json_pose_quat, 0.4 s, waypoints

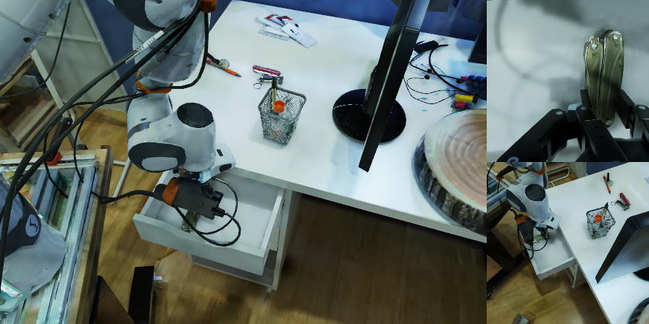R 286 218 -116, -8 3 -100, -91 40 9, 31. Camera 362 -338 748, 5 63 -78, 100 -9 0
{"arm": {"position": [0.286, 0.218, -0.116], "rotation": [0.028, 0.547, -0.836, -0.033], "gripper": 0.031}}

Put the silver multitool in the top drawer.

{"arm": {"position": [0.284, 0.216, -0.118], "rotation": [0.026, 0.562, -0.826, -0.036], "gripper": 0.050}}
